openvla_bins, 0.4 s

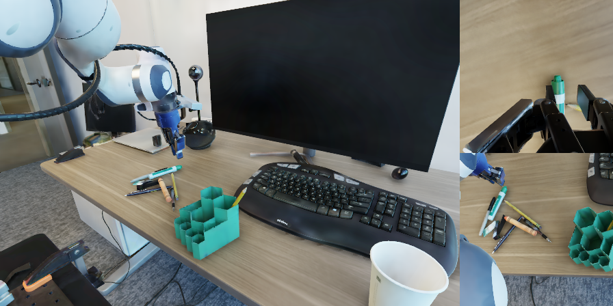R -182 2 854, 12 85 51, 58 36 -73, 31. Camera 388, -4 -92 -38

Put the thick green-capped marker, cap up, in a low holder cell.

128 135 132 127 123 130 87
